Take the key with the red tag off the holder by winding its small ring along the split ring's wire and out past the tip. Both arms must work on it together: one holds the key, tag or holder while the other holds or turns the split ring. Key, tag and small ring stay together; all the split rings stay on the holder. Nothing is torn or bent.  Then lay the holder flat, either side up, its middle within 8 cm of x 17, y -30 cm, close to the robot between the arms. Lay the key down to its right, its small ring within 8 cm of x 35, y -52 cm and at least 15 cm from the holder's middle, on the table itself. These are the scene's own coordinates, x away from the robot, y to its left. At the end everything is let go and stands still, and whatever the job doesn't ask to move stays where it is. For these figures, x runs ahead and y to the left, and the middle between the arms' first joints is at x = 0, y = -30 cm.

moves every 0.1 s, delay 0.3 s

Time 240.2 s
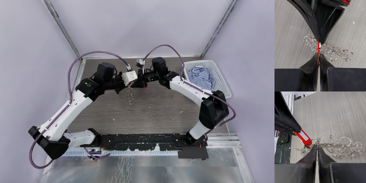C560 R487655350403526500510538592003 L488644347565560546537528412004

R499514497473498512500 L486508498478485506497
R499516497473497512500 L486510497477482505497
R500515497474497512500 L486509496477480504497
R501514498476497511500 L486508495477478502497
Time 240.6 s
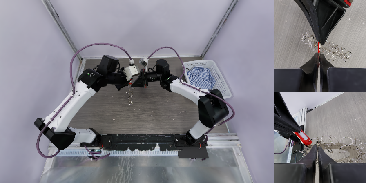C560 R487654350401512498506555583003 L489642348561568540538519410004

R502513499478497510500 L485508494478476499497
R502513499480498509500 L486507492478475498497
R503513499480498509500 L487508491478474497497
R503513499484499506500 L489508492481480498497
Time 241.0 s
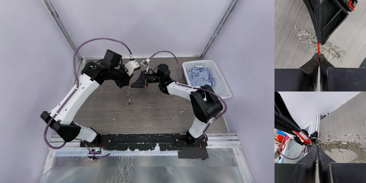C560 R486655350400497495494572569003 L488643350554576536552504415004

R503513500488500503500 L490509492485486500497
R503513501491500500500 L490509492488491501497
R503513502493501499500 L491509492490494502497
R502515502493501499500 L491510493491495503497
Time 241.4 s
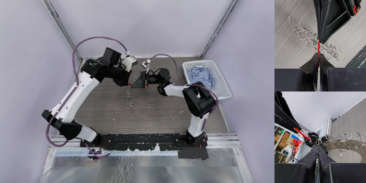C560 R486655349401488492485579559003 L487643351551578536566491426004

R502515502494501499500 L490511493491496503497
R502515502495501498500 L491510493492497503497
R501512503496501498500 L493508494494498502497
R501508503497502498500 L496504493496499501497
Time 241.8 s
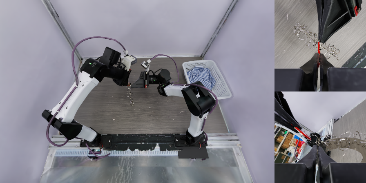C560 R487655349401486492484581557003 L486643351550579536569488429004

R501506504 L497501494
R500505503 L498501494
R500505504 L499500495
R500505504 L499500496
